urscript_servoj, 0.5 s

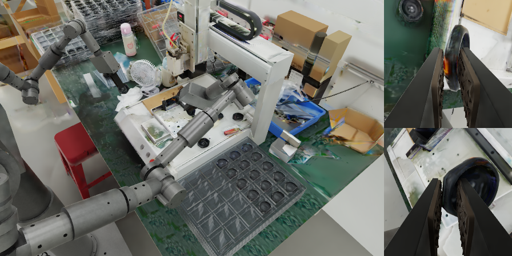R joints 160 -92 -70 -39 44 103 -32, 614 -89 289, -11 60 -79, 73 -49 -48, 11. L joints 58 104 -91 -107 -28 107 -49, 474 268 243, 24 -38 -89, 19 -88 43, 10. Camera 176 -721 1007, 40 55 -74, 81 -59 0
servoj([2.7971, -1.6092, -1.2282, -0.6771, 0.7714, 1.7948, -0.5508]) # right
rq_move(220) # right
servoj([1.0118, 1.8130, -1.5968, -1.8712, -0.4836, 1.8704, -0.8566]) # left
rq_move(221) # left

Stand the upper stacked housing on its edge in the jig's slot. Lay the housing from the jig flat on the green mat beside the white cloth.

servoj([2.7966, -1.6227, -1.1914, -0.6472, 0.7878, 1.7696, -0.4836]) # right
rq_move(233) # right
servoj([1.1073, 1.8233, -1.6493, -1.8950, -0.5186, 1.8115, -0.7904]) # left
rq_move(238) # left
